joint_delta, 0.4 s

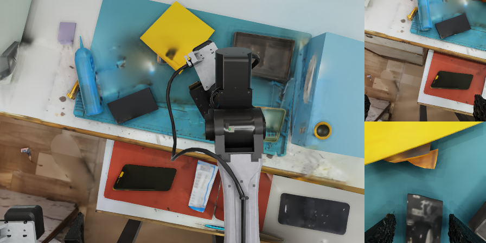R joints 14 144 136 -65 -9 -26, 531 8 65, 24 22 -95, 65 -76 -1, 51. L joints 13 76 99 -84 0 -1, 270 215 303, 45 10 -89, 23 -97 1, 94. Camera 531 34 831, -13 2 -99, 20 -98 -5

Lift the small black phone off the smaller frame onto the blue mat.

R501498504505496500501
